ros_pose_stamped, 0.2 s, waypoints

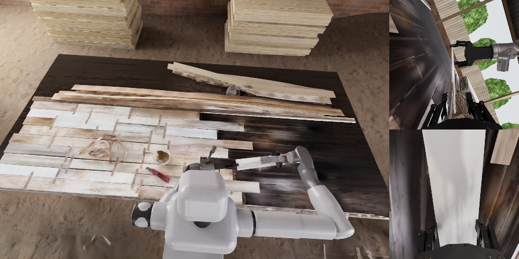R 397 -449 119, 30 6 -95, 93 18 30, 59. L 352 -211 120, 21 -98 1, -31 -6 95, 30. Camera -95 41 1256, 51 1 -86, 7 -100 2
right_pose: {position: {x: 0.3974, y: -0.4491, z: 0.1191}, orientation: {x: 0.628, y: 0.763, z: 0.119, w: 0.098}}
right_gripper: {position: 0.0593}
left_pose: {position: {x: 0.3519, y: -0.2112, z: 0.1200}, orientation: {x: 0.703, y: -0.038, z: 0.184, w: 0.686}}
left_gripper: {position: 0.0300}

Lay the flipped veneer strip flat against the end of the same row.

right_pose: {position: {x: 0.4012, y: -0.4328, z: 0.0957}, orientation: {x: 0.643, y: 0.755, z: 0.094, w: 0.081}}
right_gripper: {position: 0.0486}
left_pose: {position: {x: 0.3404, y: -0.1550, z: 0.1189}, orientation: {x: 0.704, y: -0.035, z: 0.184, w: 0.685}}
left_gripper: {position: 0.0299}
